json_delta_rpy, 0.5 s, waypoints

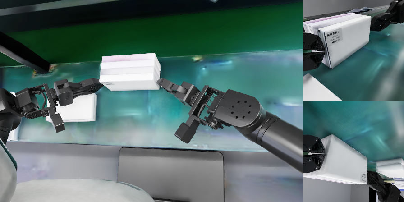R 391 -44 61, 47 78 -42, 18 38 91, 0. L 394 177 62, 41 -72 -56, -36 43 -82, 0. Camera 152 -199 771, 23 24 -94, 5 -97 -23

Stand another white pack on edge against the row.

{"right": {"position": {"x": -1.5, "y": -10.1, "z": 0.0}}, "left": {"position": {"x": -2.5, "y": 9.9, "z": 0.0}, "rotation": {"roll": -0.2, "pitch": 0.2, "yaw": -0.5}}}
